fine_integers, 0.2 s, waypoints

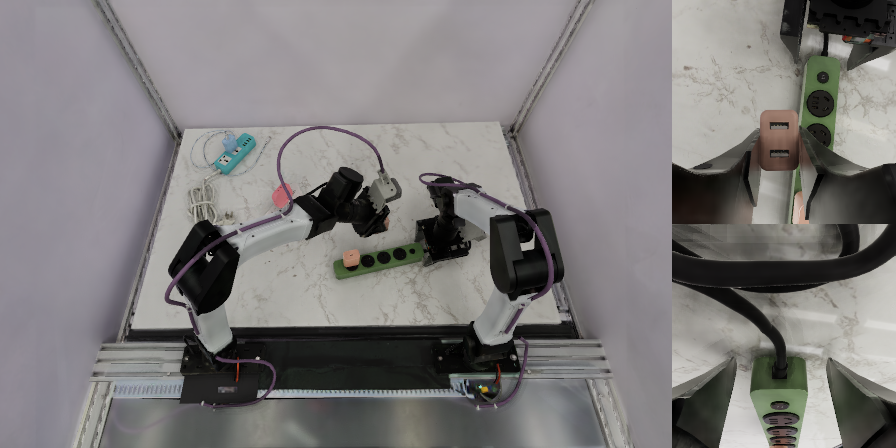R 284 -216 18, -1 -1 -100, -98 -22 1, 75. L 306 -85 138, 27 -78 -56, -94 -35 2, 27. Camera -172 1 949, 50 3 -86, 0 -100 -3
28375,-21642,1776,24402,-19604,-96,7471,30621,-8479,13770,19577,-13455,10134,2738

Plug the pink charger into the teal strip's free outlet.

28129,-20167,4540,24941,-19766,-1007,7540,31692,-4497,15329,19863,-13421,10089,0
